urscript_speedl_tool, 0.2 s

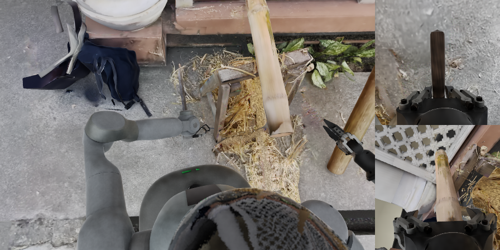R 430 662 188, -52 26 81, 50 87 4, 95. L -9 1151 344, -2 94 34, -100 0 -7, 25. Camera 1263, 0 96 27, 100 0 0

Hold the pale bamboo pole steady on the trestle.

speedl(in_tool([0.000, 0.000, 0.000, 0.00, 0.00, 0.00]), a=5) # right
rq_move(0) # right
speedl(in_tool([0.056, -0.047, 0.112, -0.09, 0.21, -0.15]), a=5) # left
rq_move(255) # left
